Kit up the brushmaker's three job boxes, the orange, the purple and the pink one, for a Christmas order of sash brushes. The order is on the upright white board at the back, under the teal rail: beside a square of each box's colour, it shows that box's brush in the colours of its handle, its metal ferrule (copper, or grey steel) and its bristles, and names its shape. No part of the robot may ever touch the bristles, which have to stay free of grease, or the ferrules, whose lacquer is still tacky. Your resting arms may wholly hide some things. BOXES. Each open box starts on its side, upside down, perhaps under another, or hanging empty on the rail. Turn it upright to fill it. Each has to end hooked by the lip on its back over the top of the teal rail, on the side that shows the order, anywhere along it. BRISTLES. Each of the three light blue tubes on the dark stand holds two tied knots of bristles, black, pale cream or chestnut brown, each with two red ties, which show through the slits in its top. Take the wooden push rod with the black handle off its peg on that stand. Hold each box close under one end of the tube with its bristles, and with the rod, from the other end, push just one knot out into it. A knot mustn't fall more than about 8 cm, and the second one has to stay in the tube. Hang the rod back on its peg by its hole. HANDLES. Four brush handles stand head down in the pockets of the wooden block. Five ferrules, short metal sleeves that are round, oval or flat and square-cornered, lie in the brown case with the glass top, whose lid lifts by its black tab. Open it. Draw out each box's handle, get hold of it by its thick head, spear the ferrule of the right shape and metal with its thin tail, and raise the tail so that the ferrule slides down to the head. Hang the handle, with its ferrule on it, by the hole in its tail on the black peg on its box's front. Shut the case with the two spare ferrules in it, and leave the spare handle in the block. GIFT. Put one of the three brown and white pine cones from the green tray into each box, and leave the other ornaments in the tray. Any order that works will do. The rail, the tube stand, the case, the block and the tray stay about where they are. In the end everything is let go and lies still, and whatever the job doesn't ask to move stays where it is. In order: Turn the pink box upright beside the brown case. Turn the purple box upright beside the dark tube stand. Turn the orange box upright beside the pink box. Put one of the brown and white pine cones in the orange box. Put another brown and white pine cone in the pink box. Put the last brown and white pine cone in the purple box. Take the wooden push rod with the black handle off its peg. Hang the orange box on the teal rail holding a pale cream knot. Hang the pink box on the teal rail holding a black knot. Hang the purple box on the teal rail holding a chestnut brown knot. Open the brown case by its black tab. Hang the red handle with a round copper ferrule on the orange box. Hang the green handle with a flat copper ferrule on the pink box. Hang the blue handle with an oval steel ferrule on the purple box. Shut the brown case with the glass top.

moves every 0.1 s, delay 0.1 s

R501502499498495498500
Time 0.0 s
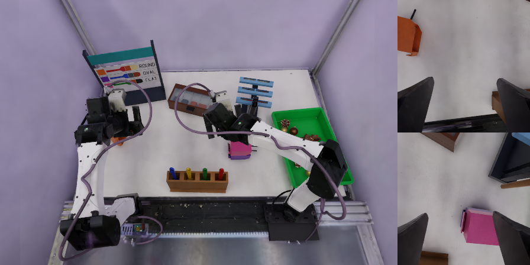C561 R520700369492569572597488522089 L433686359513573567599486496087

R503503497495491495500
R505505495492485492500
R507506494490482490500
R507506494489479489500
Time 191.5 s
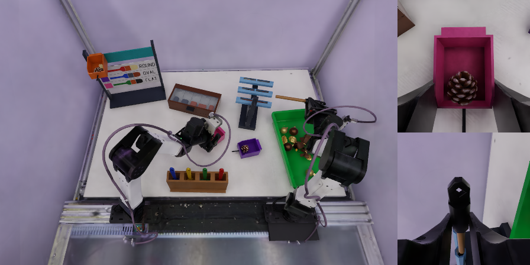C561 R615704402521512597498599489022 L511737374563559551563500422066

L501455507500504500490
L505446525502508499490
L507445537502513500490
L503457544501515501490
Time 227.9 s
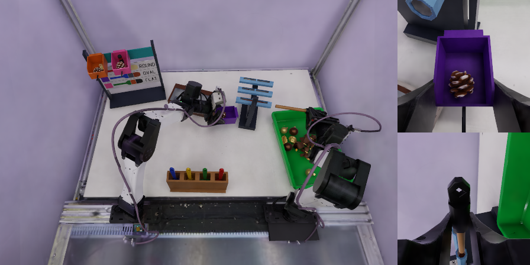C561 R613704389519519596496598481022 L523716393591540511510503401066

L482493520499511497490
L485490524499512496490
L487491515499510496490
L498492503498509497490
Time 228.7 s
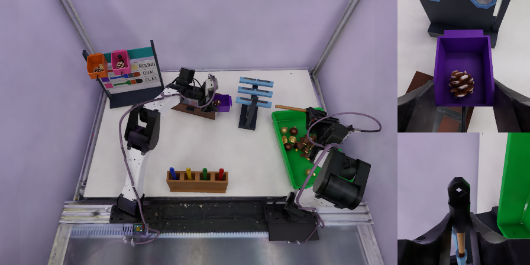C561 R613704389519519596496598481022 L519715407592538504502504400066

L514492487498505498490
L512491489498504498490
L511490491499503498490
L511490493499503498490
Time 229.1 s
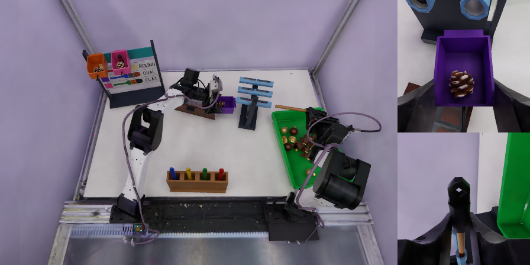C561 R613704389519519596496598481022 L523715405593538500499503400066

L511491494500503498490
L509491496500502498490
L506491497
L504491498
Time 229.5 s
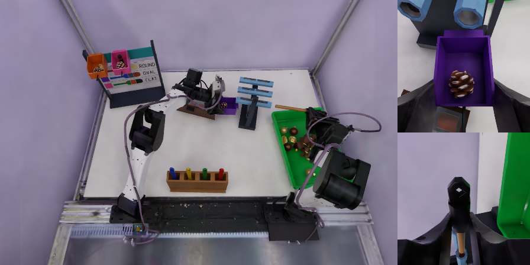C561 R613704389519519596496598481022 L525715404593538499498501400066

L502491499
L502491499
L502491499
L502491499
L502492499
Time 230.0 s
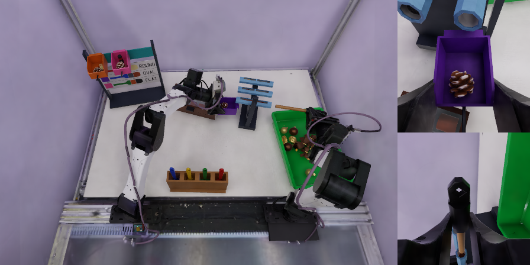C561 R613704389519519596496598481022 L526715404593537499498501400066

L501494498
L501495497
L500496497
L500497497
L500497498
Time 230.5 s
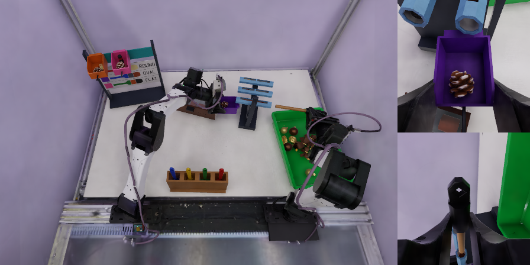C561 R613704389519519596496598481022 L526714404593537499498502400066

L500497498
L499497499
L499498499
L499498499
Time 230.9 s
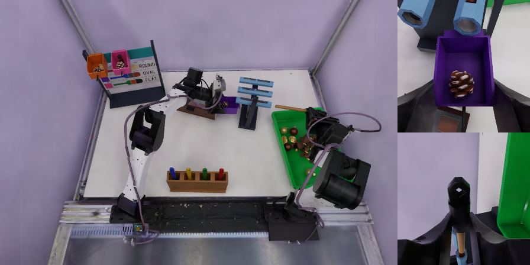C561 R613704389519519596496598481022 L526713403593536498497501400066

L499498499
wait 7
R496500501
R492500501
R493500501
R492499501 L500502500
R493498501 L500503500
